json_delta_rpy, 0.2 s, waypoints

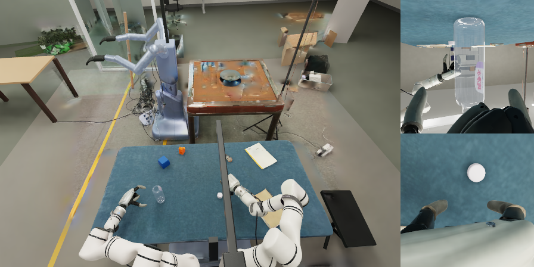R 426 -139 77, 3 5 -100, 85 52 5, 59, tips 4 89 133, -4 141 140, -16 84 83, -30 82 72, -46 85 63. L 404 377 106, 20 -95 -25, 98 21 1, 98, tips 26 66 143, 31 153 143, 36 81 84, 45 81 68, 59 83 57. Camera -127 42 1236, 67 -3 -74, -7 -100 -3

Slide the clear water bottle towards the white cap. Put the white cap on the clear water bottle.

{"right": {"position": {"x": 4.1, "y": 10.8, "z": -6.0}, "rotation": {"roll": -1.0, "pitch": 1.0, "yaw": 1.1}, "grip": 0.57}, "left": {"position": {"x": 3.1, "y": -7.2, "z": -4.0}, "rotation": {"roll": -0.3, "pitch": 0.1, "yaw": 0.1}}}
